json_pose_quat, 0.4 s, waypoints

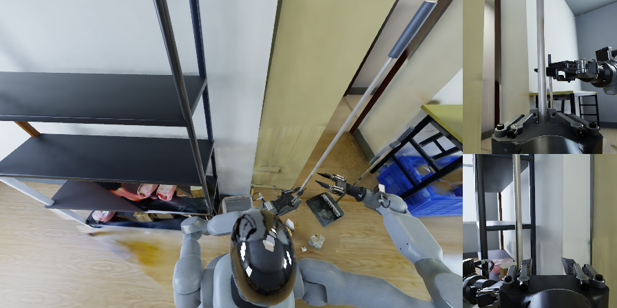R 394 -367 774, 50 87 1, 87 -50 -1, 48. L 385 -318 696, 43 -88 20, -90 -44 -2, 12. Camera -49 64 1491, 65 -2 -76, -3 -100 -1
{"right": {"position": [0.394, -0.367, 0.774], "rotation": [0.357, -0.611, -0.352, -0.613], "gripper": 0.048}, "left": {"position": [0.385, -0.318, 0.696], "rotation": [0.403, 0.531, -0.341, 0.663], "gripper": 0.012}}

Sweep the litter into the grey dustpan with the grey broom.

{"right": {"position": [0.369, -0.352, 0.774], "rotation": [0.359, -0.610, -0.352, -0.613], "gripper": 0.040}, "left": {"position": [0.385, -0.318, 0.697], "rotation": [0.402, 0.532, -0.341, 0.662], "gripper": 0.000}}
